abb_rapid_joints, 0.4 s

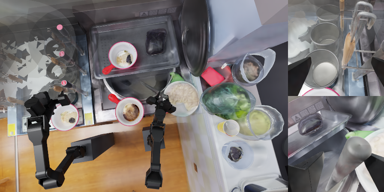R joints -16 41 14 8 7 24, 276 -348 145, 87 -37 -32, -47 -81 -35, 56. L joints 1 70 74 -44 -1 0, 354 259 281, 77 3 -64, 3 -100 0, 85. Camera 128 -202 1146, 16 -3 -99, -16 -99 0
T_ROB_R: MoveAbsJ [-15.5,40.9,13.7,8.4,7.0,24.0], vmax, fine, tool0;
T_ROB_R: g_MoveTo 55.8;
T_ROB_L: MoveAbsJ [1.1,69.8,74.3,-44.1,-0.7,-0.3], vmax, fine, tool0;
T_ROB_L: g_MoveTo 85.4;

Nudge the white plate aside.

T_ROB_R: MoveAbsJ [-14.7,31.5,27.0,-13.9,8.0,22.0], vmax, fine, tool0;
T_ROB_R: g_MoveTo 75.1;
